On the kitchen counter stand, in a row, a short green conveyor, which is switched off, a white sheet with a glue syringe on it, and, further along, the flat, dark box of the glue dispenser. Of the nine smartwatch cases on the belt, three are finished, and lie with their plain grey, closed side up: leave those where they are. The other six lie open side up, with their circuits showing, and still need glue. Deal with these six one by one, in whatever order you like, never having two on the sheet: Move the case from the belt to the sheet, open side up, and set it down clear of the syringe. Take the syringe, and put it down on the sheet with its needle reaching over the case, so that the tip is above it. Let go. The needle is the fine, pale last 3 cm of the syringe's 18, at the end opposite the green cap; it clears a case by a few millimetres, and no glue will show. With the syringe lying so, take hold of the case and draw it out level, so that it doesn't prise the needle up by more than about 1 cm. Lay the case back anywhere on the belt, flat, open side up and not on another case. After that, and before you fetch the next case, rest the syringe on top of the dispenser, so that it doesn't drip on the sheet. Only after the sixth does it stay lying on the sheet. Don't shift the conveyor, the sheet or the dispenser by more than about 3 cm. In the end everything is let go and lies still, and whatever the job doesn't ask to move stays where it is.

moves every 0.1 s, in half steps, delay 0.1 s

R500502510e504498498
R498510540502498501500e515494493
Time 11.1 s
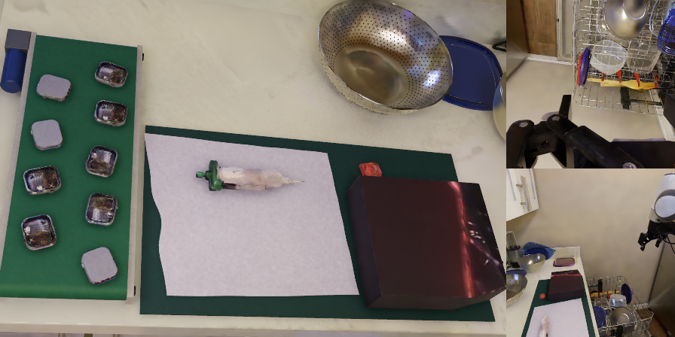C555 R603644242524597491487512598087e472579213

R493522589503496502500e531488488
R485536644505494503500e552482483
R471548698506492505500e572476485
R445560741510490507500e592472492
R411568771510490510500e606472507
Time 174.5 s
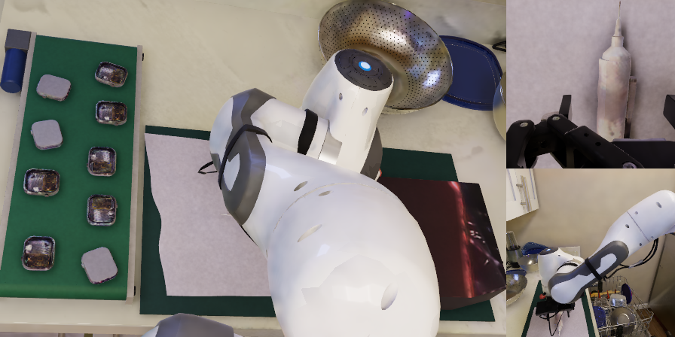C555 R563710365500600500491500600087e529592262

hold
hold
hold
hold
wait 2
R499522502500502500460
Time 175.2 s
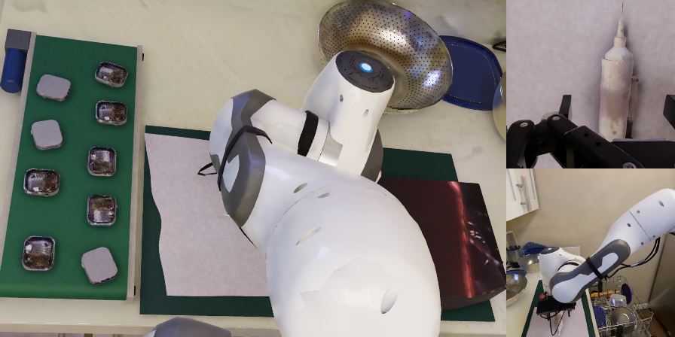C555 R563709364500600500491500600087e528592261

R500542500500504500460
R500540500500504500460
R500530503500504500460
R500516507498504499460
R500504507498504499460
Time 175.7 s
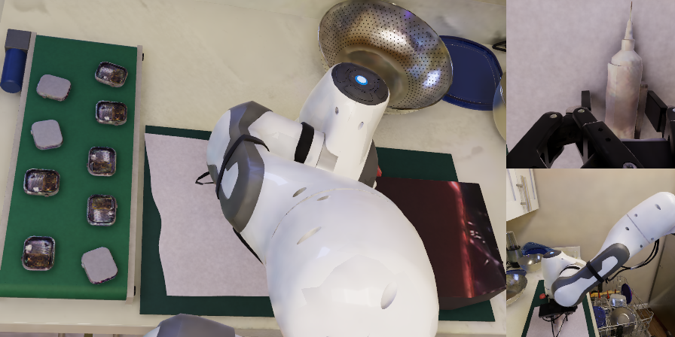C555 R563713363500600500491500600050e529592262

R499502509498504499460
R500502507498504499464
R501502508498504499472
R501502508498504499473
R503484507498504499473
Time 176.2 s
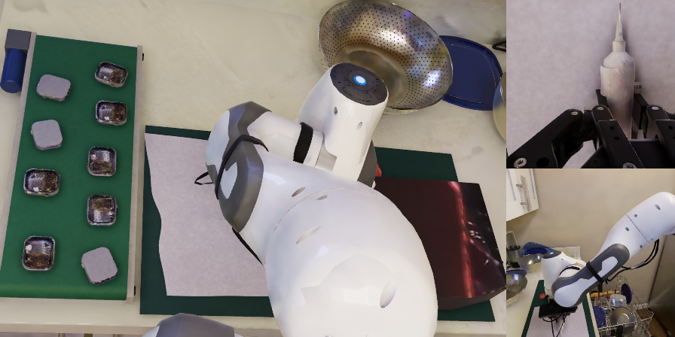C555 R563713364500600500491500600027e529592262

R503464507
R519424504
R533386499
R570376491
R602382485
R643420479
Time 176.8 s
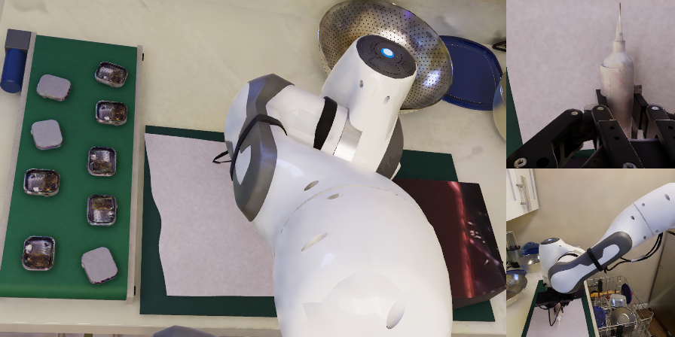C555 R569699364502600501493499600027e528590259

R667454480
R680486482497498505490
R685506490497498505490
R673522499497498505490
R660526504498498506490
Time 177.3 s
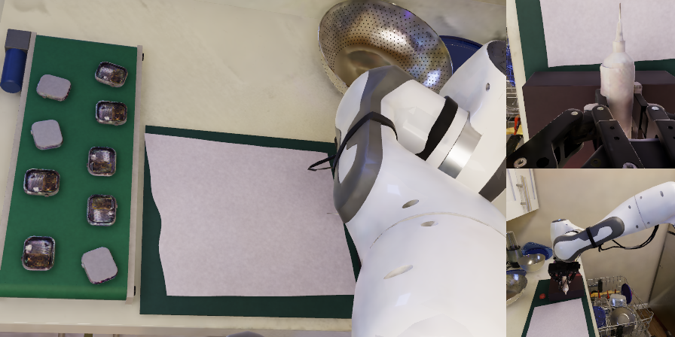C555 R600690358503600501493499600027e536593258

R628530511498498506490
R602528512498498506490
R572528512
R552528513
R533526512
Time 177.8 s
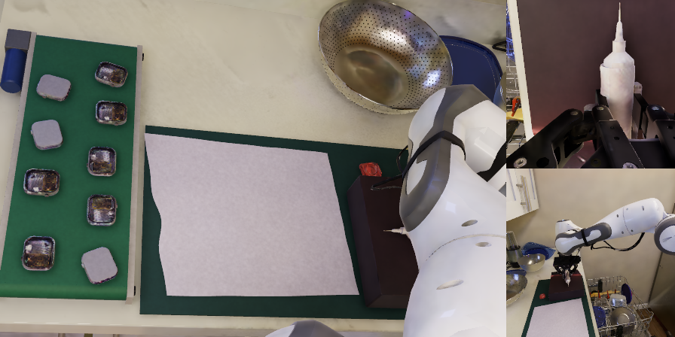C555 R622695357502600501493499600027e547604263

R521524508
R514520505
R510518503
R509512501
R509508501
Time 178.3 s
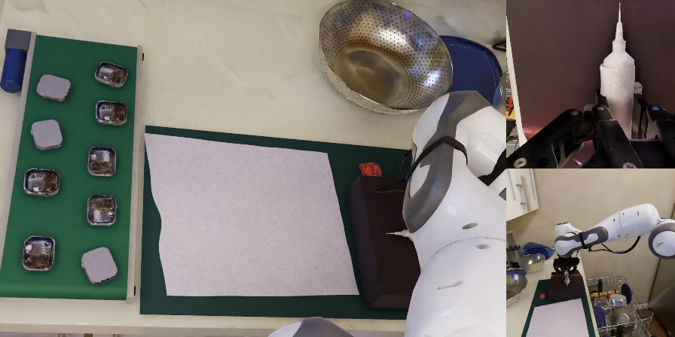C555 R624698358501600501493499600027e549608265

R509506501
R509506501
R509506501
R507506500
R506506499
R503506500
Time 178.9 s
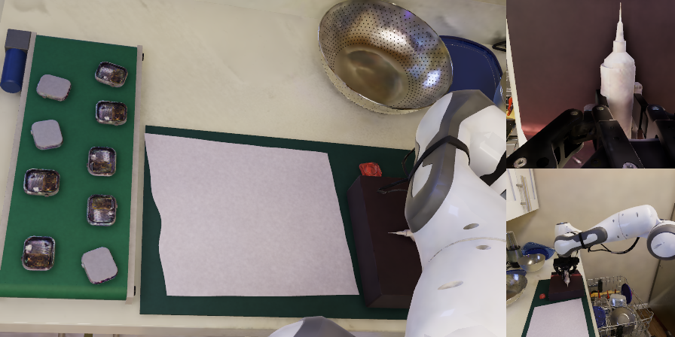C555 R625698358501600500492500600027e550609265

R500506500
R498506499
R498506499
R498506499
R498506499
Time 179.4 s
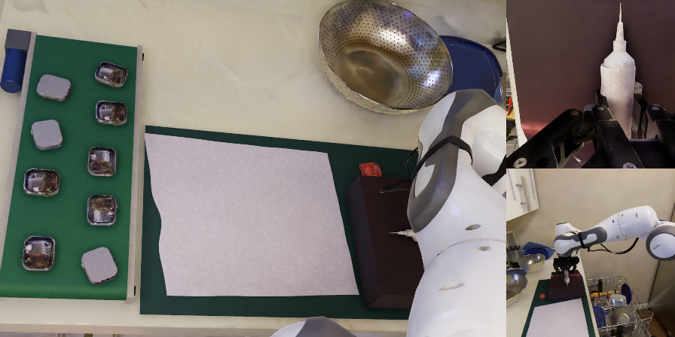C555 R625698358500600500492500600027e550610265

R498506499
R498506499
R498500499498500499540
R500494500500500497540
R496476502498500499540
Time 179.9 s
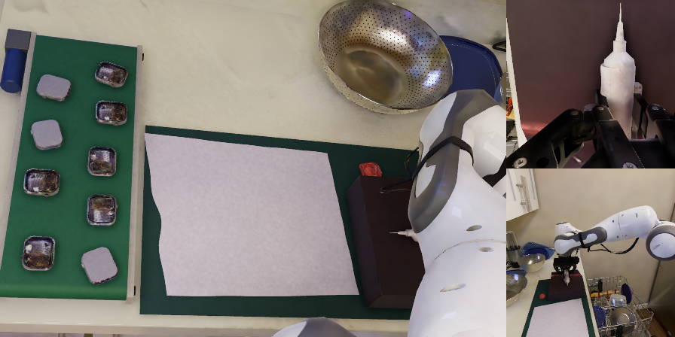C555 R625699358500600500492500600031e550610265

R492458504500500497540
R463438518501502498540
R432428530500504500534
R384436545499506502525
R350446555498510503515
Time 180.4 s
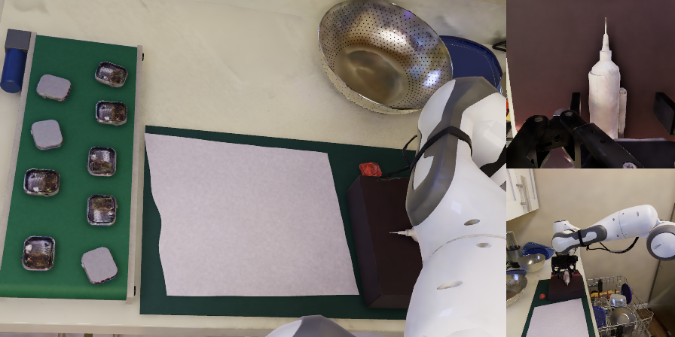C555 R621694362498600501491499600076e549610266

R329464560499514504507
R321480554498516506500
R323490548498518506500
R328494544498518506500
R331494546498520506500
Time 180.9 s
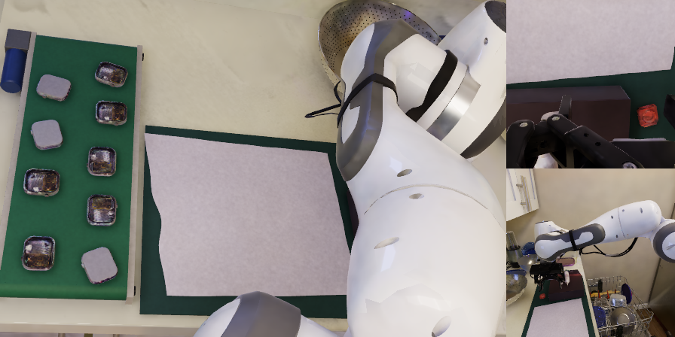C555 R589692377492600501496499600087e540606270

R333492548501520506500
R333492550501520506500
R336494554501520506500
R336496557501522506500
R338500561503522507500
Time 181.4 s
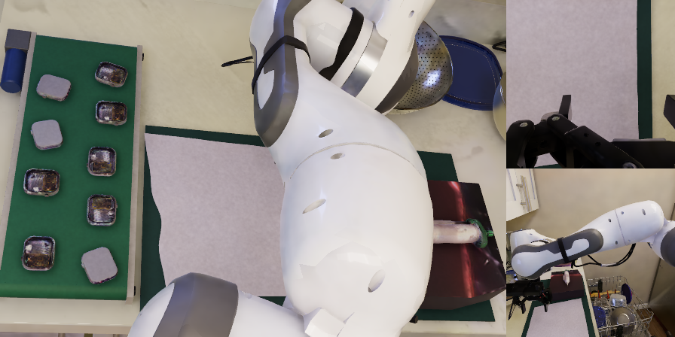C555 R557693389485599500504500600087e531606275

R341502568503522507500
R342504573503520507500
R341504581504520505500
R341504585504520505500
R345508586504518505500
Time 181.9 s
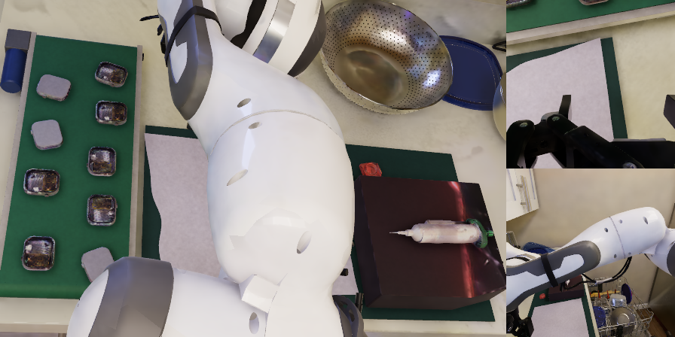C555 R525695399480598501513502599087e523610281

R349510584504516505500
R374514572505514503500
R400516561503512502500
R434518544502510501500
R458518534501510498500
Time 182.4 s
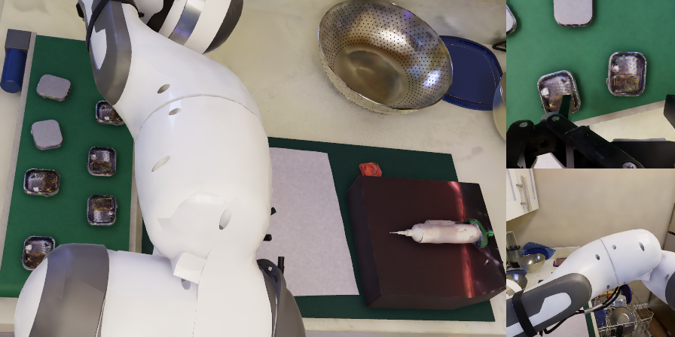C555 R499699411476597504518501598087e514621288

R479514522501508498500
R490510515500506497500
R493500510501506496500
R494490508501506496500
R491486506501506496500
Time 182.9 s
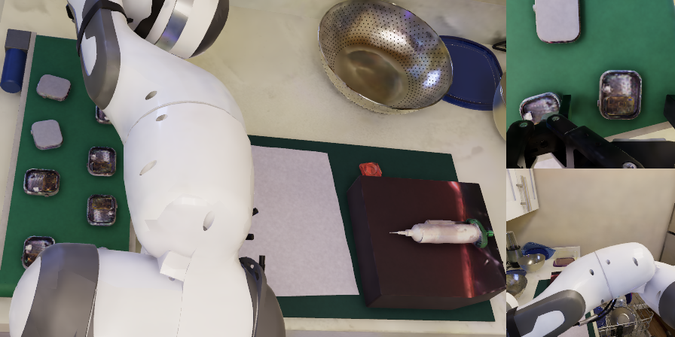C555 R496705414475597504519501598087e512627291

R492484504501506496500
R490486503501504496500
R490486503501504496500
R493488503
R497490500
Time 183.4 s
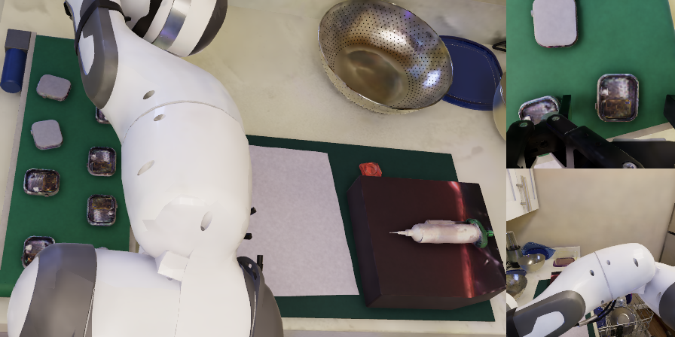C555 R495704415475597505520501598087e512627291

R504494498
R508496496
R508498496
R505498496
R501498496
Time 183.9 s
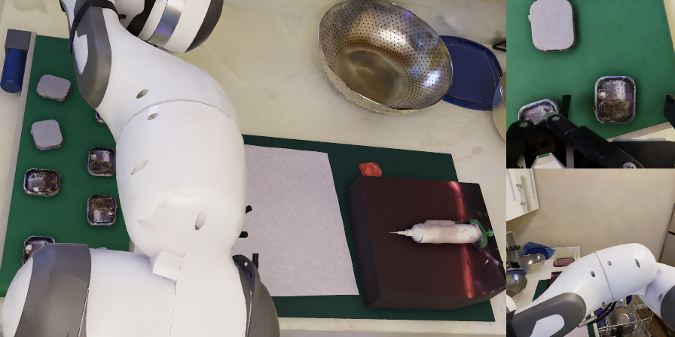C555 R495703415476597505521500598087e511627291

R499498494
R499498494
R499500494
R499502494
R499502494
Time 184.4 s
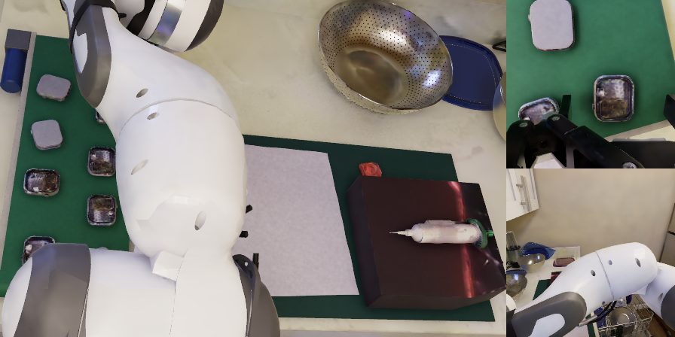C555 R495702415477597505521500598087e511627291

R501502496
hold
hold
hold
hold
